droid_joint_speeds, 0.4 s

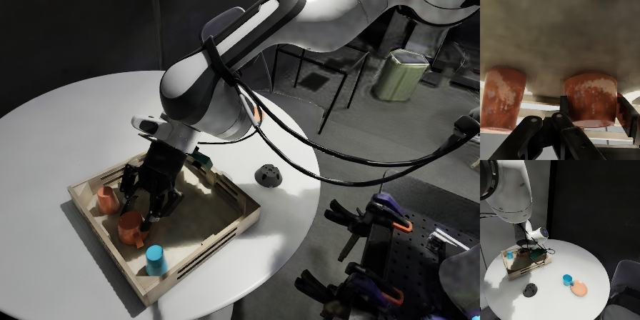R joints -32 56 45 -106 18 152 -106, 633 216 34, 4 69 -72, -100 6 0, 49. Camera 323 442 542, 30 -67 -68, -87 -48 10

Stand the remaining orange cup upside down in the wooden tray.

[0.02, -0.01, -0.02, 0.01, 0.02, -0.02, -0.01, 0.89]
